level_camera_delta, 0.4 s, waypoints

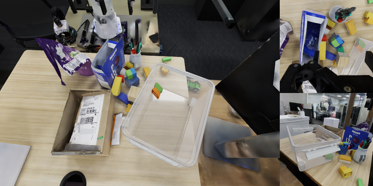R -67 248 410, 8 100 -4, 99 -8 -14, 80. Camera 554, 1 89 46, 100 -1 0

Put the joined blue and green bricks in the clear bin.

R534618439509577507484
